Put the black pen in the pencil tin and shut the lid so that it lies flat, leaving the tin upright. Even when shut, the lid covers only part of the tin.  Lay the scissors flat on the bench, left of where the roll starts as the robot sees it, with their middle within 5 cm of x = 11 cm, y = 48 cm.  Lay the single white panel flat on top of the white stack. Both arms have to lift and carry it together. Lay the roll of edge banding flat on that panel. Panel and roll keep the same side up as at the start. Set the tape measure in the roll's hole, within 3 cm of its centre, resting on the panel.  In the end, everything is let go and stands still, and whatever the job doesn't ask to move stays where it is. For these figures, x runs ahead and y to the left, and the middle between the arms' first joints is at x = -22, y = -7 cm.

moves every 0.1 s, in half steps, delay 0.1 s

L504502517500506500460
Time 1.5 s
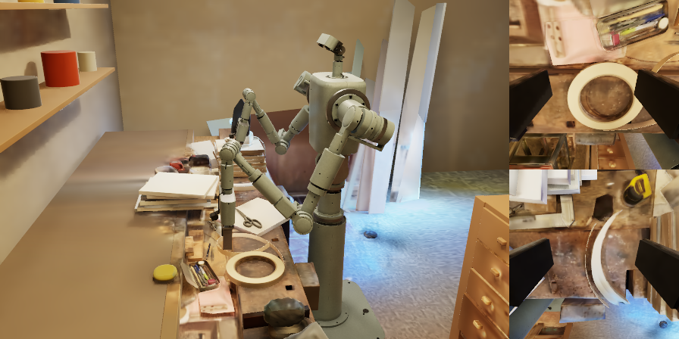C520 R473680802474596496492502600088e535677829 L476690594497600500488500599088e541671594

L506506537502512500460
L512512574502522500477
L519516603502532500495
L524518617502538500500
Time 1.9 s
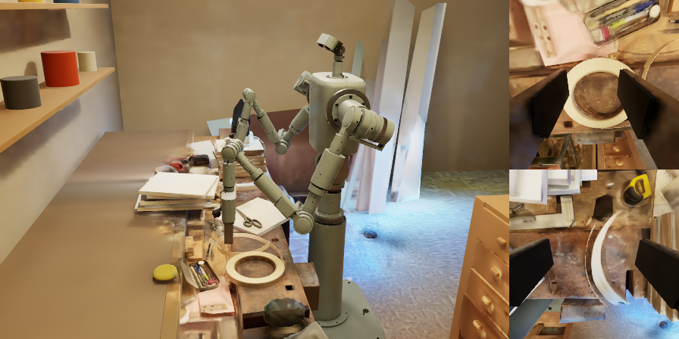C520 R473680802474596496492502600088e535677829 L478691604498600499499501600050e542673597

L524520627500542500500
L524520627500542500500
L526520630502542500500
L526520630502542500500
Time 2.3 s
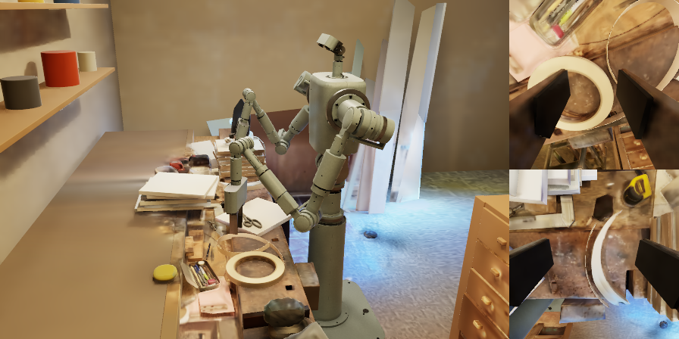C520 R473680802474596496492502600088e535677829 L484696629499600499529502596049e544675606

L526520628502540498500
L527518626502540498500
L524518627502540500500
L526518630502542500500
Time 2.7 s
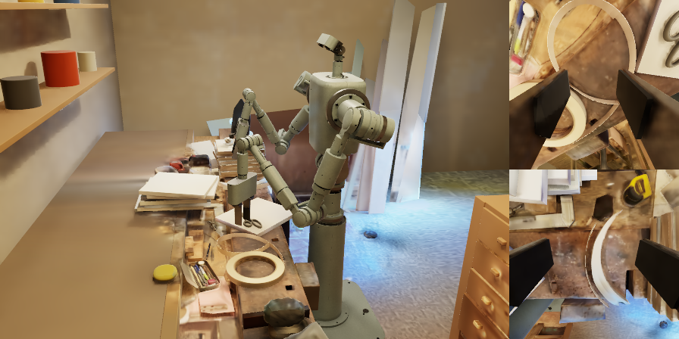C520 R473680802474596496492502600088e535677829 L489700655499600499557502582049e544676616

L526518628502542498500e478486538
L520524627502542498500e474480537
L513530624500542500500
L504542611500532500500
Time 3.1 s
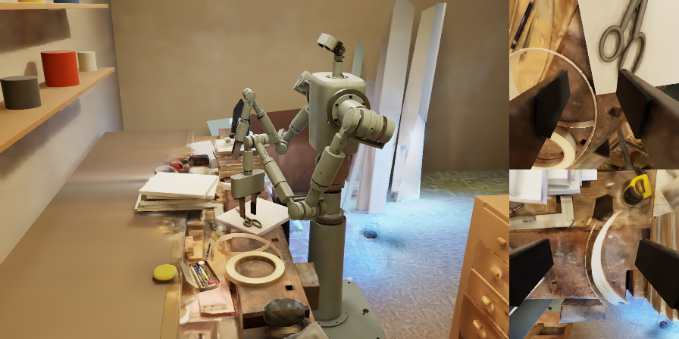C520 R473680802474596496492502600088e535677829 L494706681500600498579501561049e540673624

L493552602502524498500
L492540570502514498500
L493524546502508500500
L497510524
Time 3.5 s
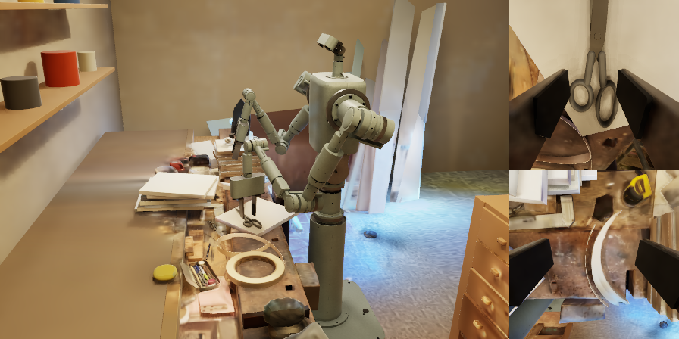C520 R473680802474596496492502600088e535677829 L492716698500600498588501548049e538670632

L501498512
L501496508
L501496508
L501496508
L503496508
L501498506
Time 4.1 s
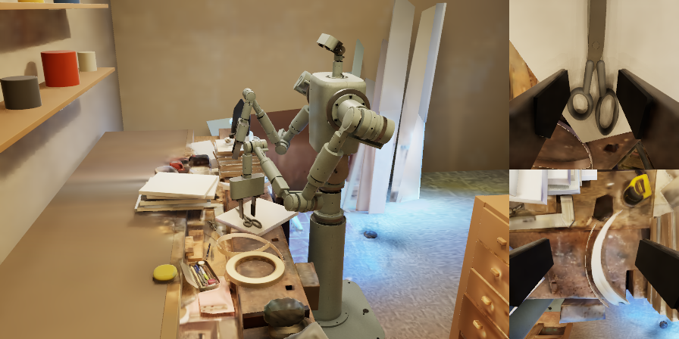C520 R473680802474596496492502600088e535677829 L492717699500600498588501547049e537670633

hold
hold
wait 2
L500506502
L499512506
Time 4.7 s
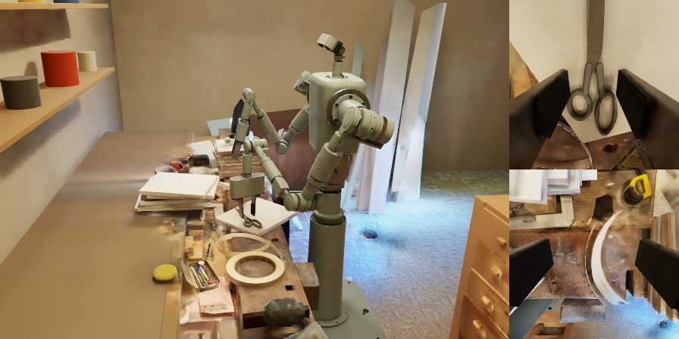C520 R473680802474596496492502600088e535677829 L492717700500600499588501547049e537670634

L499516506
L500518502
L500516500
L500516500
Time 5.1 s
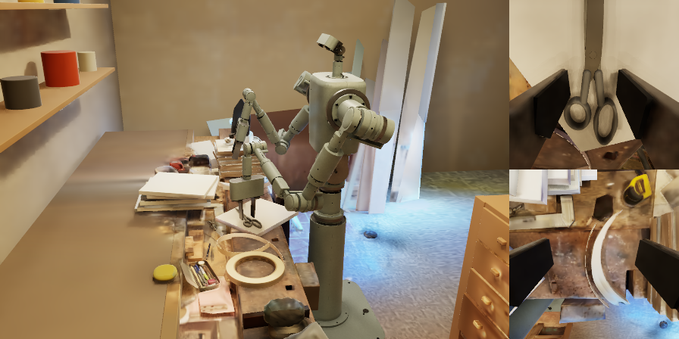C520 R473680802474596496492502600088e535677829 L492720701500600499588501547049e538670634

L500510500
hold
hold
hold
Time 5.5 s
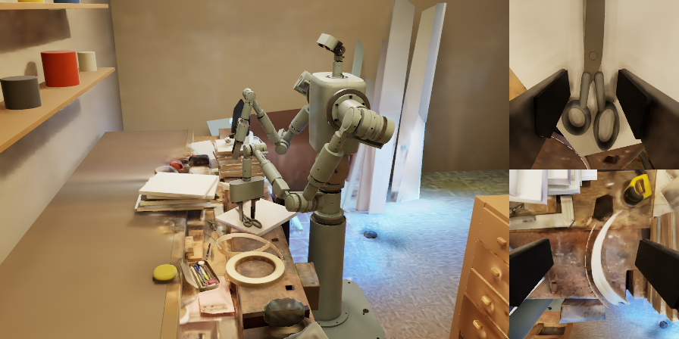C520 R473680802474596496492502600088e535677829 L492721701500600499588501547049e538670633

L500500500500500500460
L500500500500500500460
L500500500500500500469
L500500500500500500475
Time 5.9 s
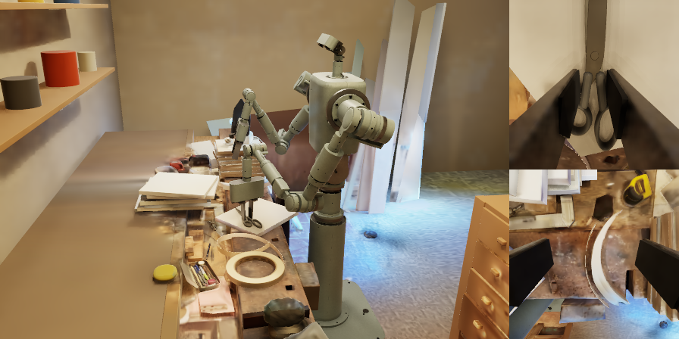C520 R473680802474596496492502600088e535677829 L492721701500600499588501547026e538670633

L500500500500500500475
L500500500500500500475
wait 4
L498482496
L499464492
L496454461
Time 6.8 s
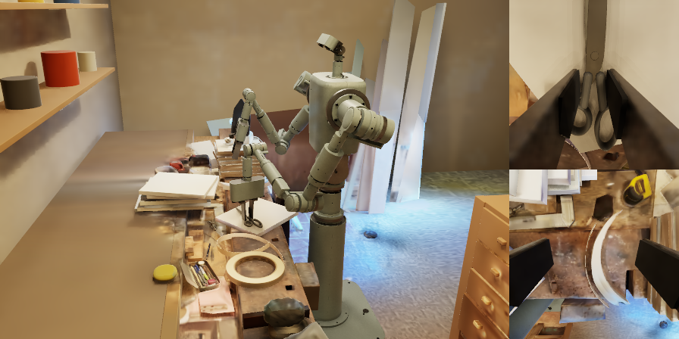C520 R473680802474596496492502600088e535677829 L492719700500600498588501547026e538671632

L491444431500498500490
L495466399500484500490
L501486377502472500490
L506498366500470500490
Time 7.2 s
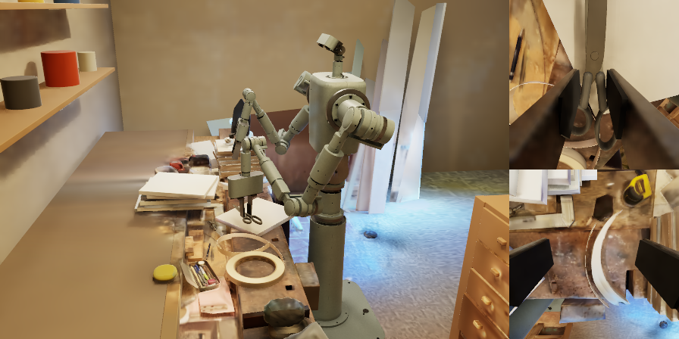C520 R473680802474596496492502600088e535677829 L491710684500600499585501553026e538672624

L506500368500470500490
L508502366500470500490
L508500370500472500490
L508500366500470500490
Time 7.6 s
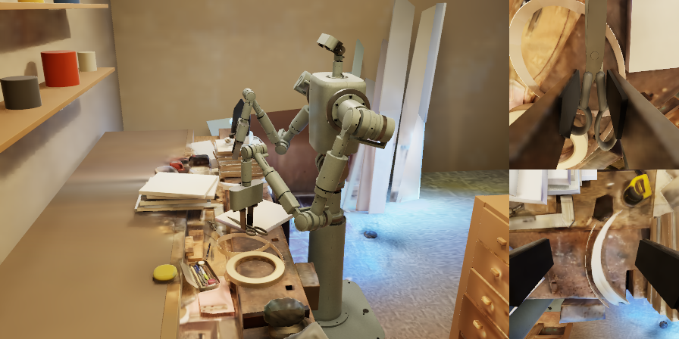C520 R473680802474596496492502600088e535677829 L492710656500600499571501571026e547677607

L510500366500470500490
L516502367500470500490
L520504367500468500490
L527504366498470500490
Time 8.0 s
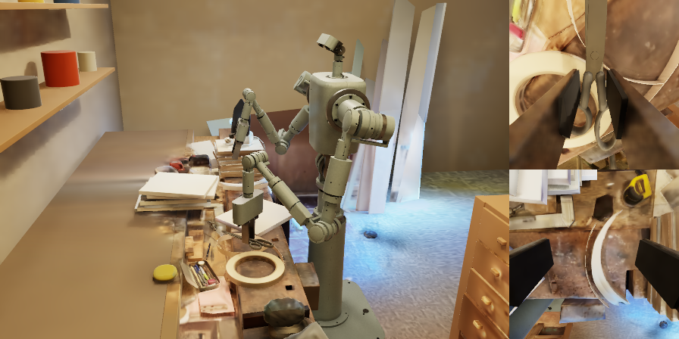C520 R473680802474596496492502600088e535677829 L495709627500600499553501585026e557679592

L530504370498472500490e561504454
L538504371500474500490e569504457
L544506376500478498490
L552508375500476498490
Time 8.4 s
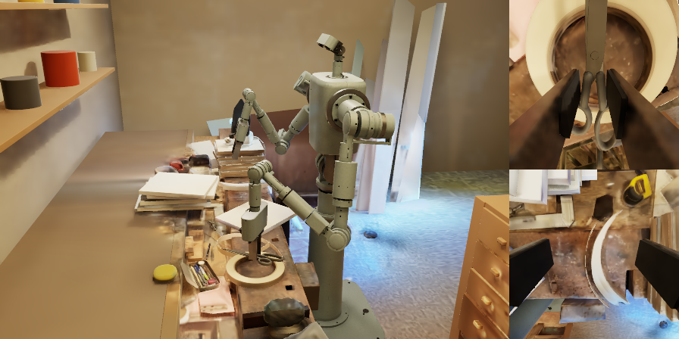C520 R473680802474596496492502600088e535677829 L502710600500600499535501594026e570681584

L559508380500476500490e535540639
L564512394502472500490e529522584
L562512392502472500490
L548524409500480500490
